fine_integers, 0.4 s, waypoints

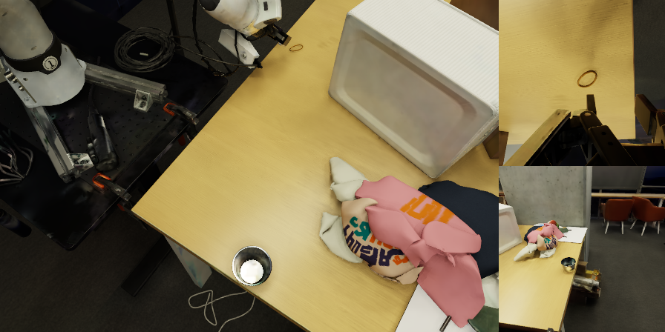R 370 517 53, 14 68 -72, -98 21 1, 45. Camera 796 -225 751, -30 41 -86, 81 59 0
37011,51670,5283,-15507,19273,6325,4459

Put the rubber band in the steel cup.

38892,52907,4620,-15153,19298,6238,4508
